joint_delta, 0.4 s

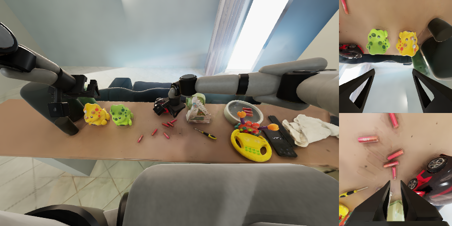R joints -68 23 -76 -101 -14 35 -75, 463 35 57, 1 0 -100, 82 57 1, 23. L joints -93 91 -81 -105 -75 -54 -10, 408 387 228, 46 2 -89, -3 100 1, 90. Torso joints 709. Base. Camera 64 61 491, 69 -1 -73, 0 -100 0

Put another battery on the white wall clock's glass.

R521494487512492502516501 L500500500500500500500501 B500500500
